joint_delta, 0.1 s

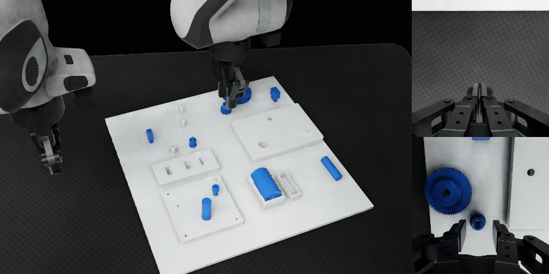R joints 10 37 5 -105 -4 141 44, 623 -87 53, -1 0 -100, -95 -31 1, 32. L joints 9 -1 -15 -154 -1 153 21, 409 208 109, 0 0 -100, -95 -31 0, 1. Camera -119 -2 700, 70 -4 -72, -5 -100 0

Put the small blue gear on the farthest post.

R501511499501499514502499 L500500500500500500500499
